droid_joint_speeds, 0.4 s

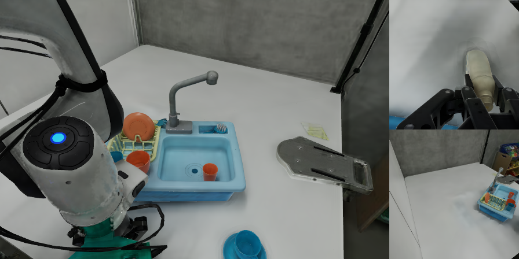R joints -22 33 10 -144 88 181 -137, 351 -126 56, 9 8 -99, -60 80 0, 28. Camera 211 -355 566, 70 31 -64, 42 -91 2

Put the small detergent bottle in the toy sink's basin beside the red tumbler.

[-0.01, -0.01, 0.02, 0.00, 0.07, 0.02, -0.06, 1.00]
